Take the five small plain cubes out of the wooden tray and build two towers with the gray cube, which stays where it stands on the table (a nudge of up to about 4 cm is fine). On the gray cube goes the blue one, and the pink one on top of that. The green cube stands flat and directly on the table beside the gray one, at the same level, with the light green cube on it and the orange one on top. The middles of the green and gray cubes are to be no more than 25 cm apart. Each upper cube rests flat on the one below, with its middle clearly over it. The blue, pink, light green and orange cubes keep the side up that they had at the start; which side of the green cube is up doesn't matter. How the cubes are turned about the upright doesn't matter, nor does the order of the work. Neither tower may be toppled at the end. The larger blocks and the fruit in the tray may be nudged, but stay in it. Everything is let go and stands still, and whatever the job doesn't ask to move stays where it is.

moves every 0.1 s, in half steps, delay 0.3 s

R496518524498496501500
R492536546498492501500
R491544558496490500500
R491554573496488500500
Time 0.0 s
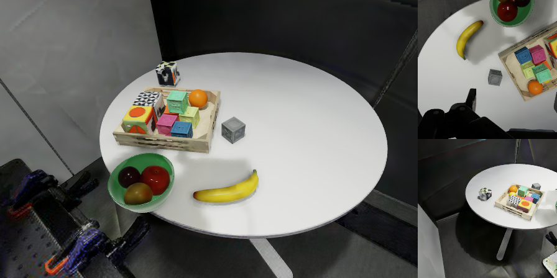C544 R479510329504598517424492565088e374434255

R492558580496486502500
R492560584496486502500
R493546568499490503500
R494546570498490501500
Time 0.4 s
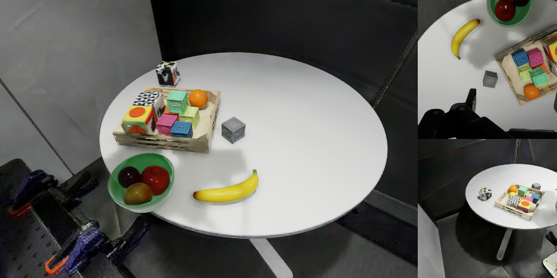C544 R478516337503599514420494560088e377434258

R493546572498490501500
R493550581498488501500
R494540570499490503500
R496544573499490503500
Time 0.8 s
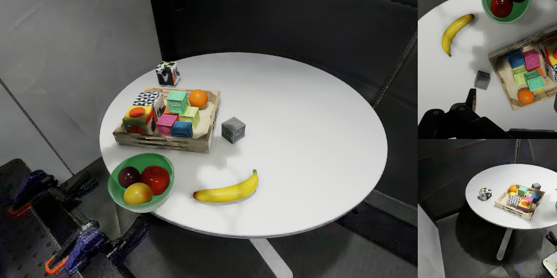C544 R476524346502599512417495556088e382433264

R498544577499488503500
R497550586498486501500
R500540573498488501500
R499544576499488503500
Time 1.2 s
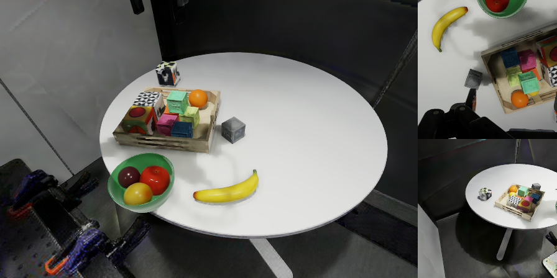C544 R474531355501599510414496551088e386433270

R498546579499488503500
R497550586499486503500
R500540573498488501500
R499544576498486501500
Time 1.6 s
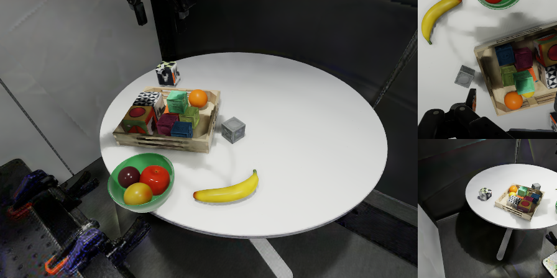C544 R472539365501600508411497546088e391434279

R498548579498486501500
R497554586498484501500
R499544572499488503500
R500550573498488501500
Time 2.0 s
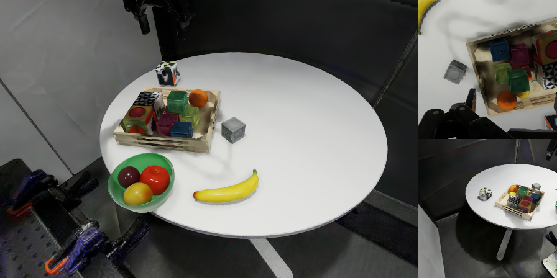C544 R470546373501600506409498541088e395436286

R501554575498486501500
R498562581498484501500
R500550569498488501500
R500556569498488501500
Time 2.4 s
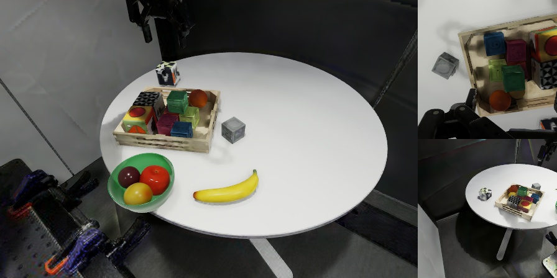C544 R469553382500600504407499536088e399439294

R502562568498486501500
R502568568498484501500
R502558559500486500500
R504556549499488498500
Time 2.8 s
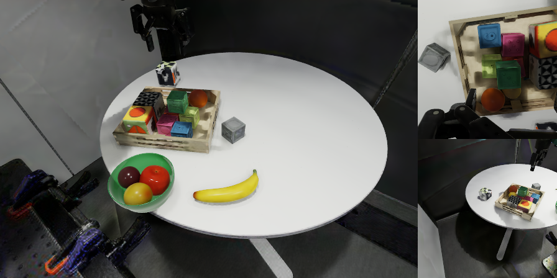C544 R467562390500600502405499531088e403443302

R506550539499490498500
R507544532499490498500
R509538527499490498500
R510532524499490498500
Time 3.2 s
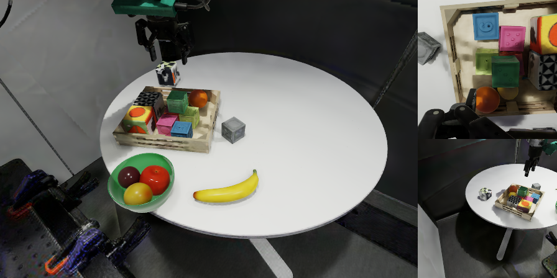C544 R466571396499600501403499526088e406447309

R509526522499492498500
R509522522499492498500
R508518521499492498500
R508518521499492498500
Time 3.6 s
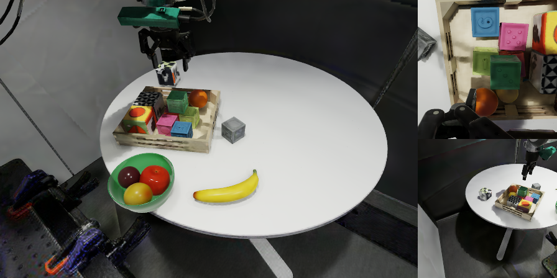C544 R466576397499600500403499523088e407450313

R507518519501492497500
R507514519501494497500
R507510514501494497500
R507504514
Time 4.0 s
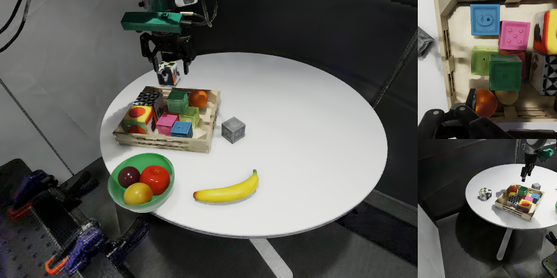C544 R466579398499600499402499522088e408452314

R509502513
R508500512
R508500512
R505502511
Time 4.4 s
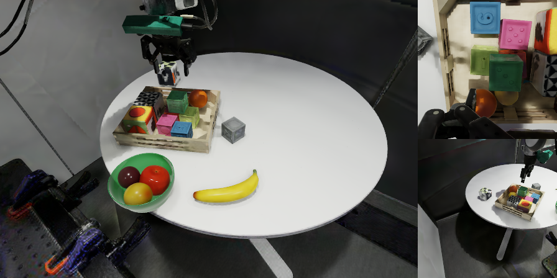C544 R466580399499600500402499521088e409453315

R504502507
R502502504
hold
hold
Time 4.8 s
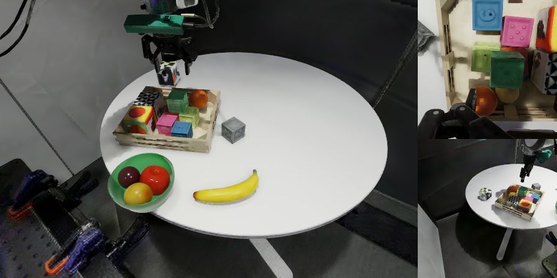C544 R467580400500600500402500520088e409453316

hold
hold
R503528501500500500488
R504558505500500500488
R504562505500500500490
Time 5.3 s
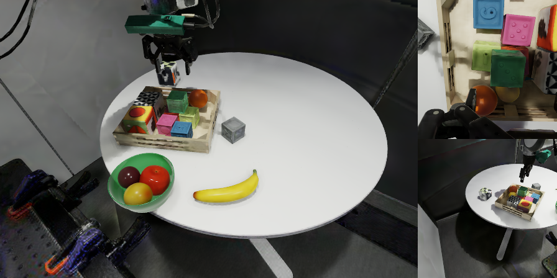C544 R467580401500600500402500519088e409454317

R504578505
R503586505
R503568505
R503568505
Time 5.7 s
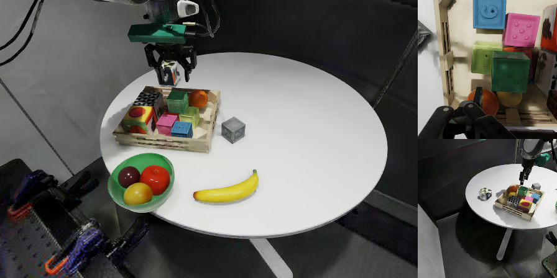C544 R467588401501600500402501519076e411457319

R503566505
R503552505
R500542504
R499524503501502502460
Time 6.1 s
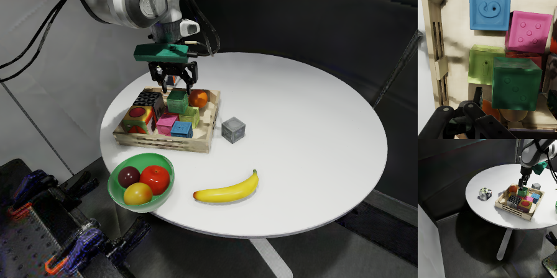C544 R467599401501600499402501519076e413462323

R498508501501502502460
R497498499501502502460
R496494497501502502460
R496492495501502502460
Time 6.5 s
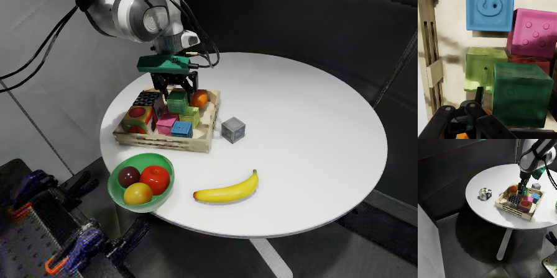C544 R467605401501600499402501518064e415465326

R494492492501502502460
R493460486501502502460
R492430479501502502460
R508416458
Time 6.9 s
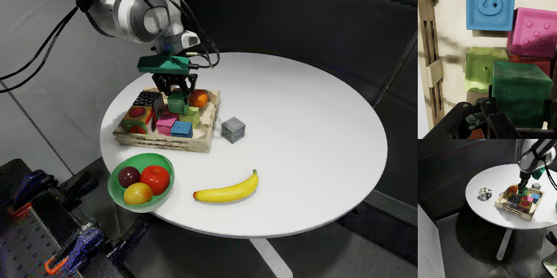C544 R468605401501600499402501518048e414465325

R523414433
R532424415
R538446399495502504490
R537464393496502506490
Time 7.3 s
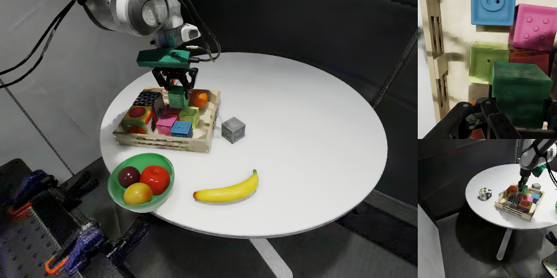C544 R470598401502600501402502518048e414462323

R534476392496502506490
R532482393496502506490
R531482396
R531482400
